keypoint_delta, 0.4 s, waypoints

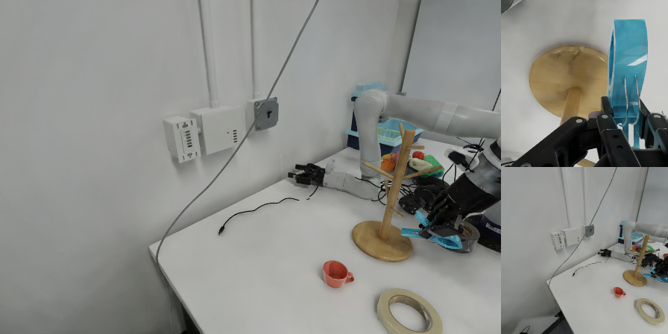R 413 424 468, -27 93 26, -47 11 -88, 24. Camera 547, -2 45 89, 100 4 0

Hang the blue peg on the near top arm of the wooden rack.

R434318470556522414584512452
